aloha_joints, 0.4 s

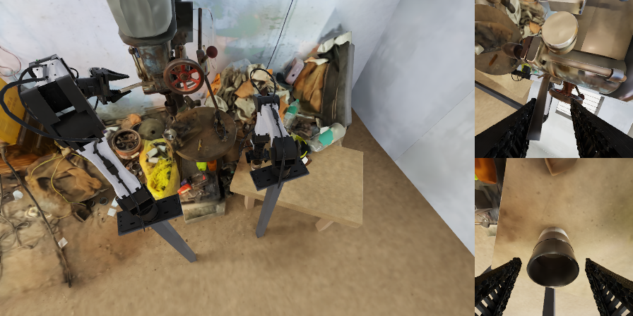R joints -12 188 89 8 -1 -2, 297 -303 73, 0 1 -100, -17 -98 -1, 94. L joints 17 105 89 -68 68 -17, 384 197 716, 31 -88 -37, 28 -28 92, 50. Camera -341 49 1240, 51 -18 -84, -33 -94 0
[0.300, 1.828, 1.561, -1.185, 1.195, -0.290, 0.53, -0.212, 3.279, 1.562, 0.144, -0.016, -0.037, 1.00]

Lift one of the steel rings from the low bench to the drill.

[0.285, 1.832, 1.575, -1.123, 1.225, -0.318, 0.53, -0.212, 3.279, 1.565, 0.139, -0.015, -0.037, 1.00]
